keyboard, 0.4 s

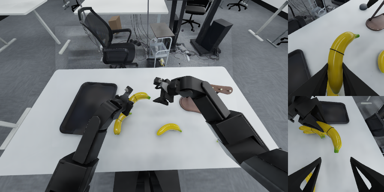R 66 425 260, -65 73 21, 18 -12 98, 76. L -76 472 239, 37 71 60, 81 7 -58, 30. Base. Camera 626, 0 86 51, 100 0 0

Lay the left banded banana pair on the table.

R> a9 f4 w2 q3 L> d22 f4 w5 i1 e5 x30
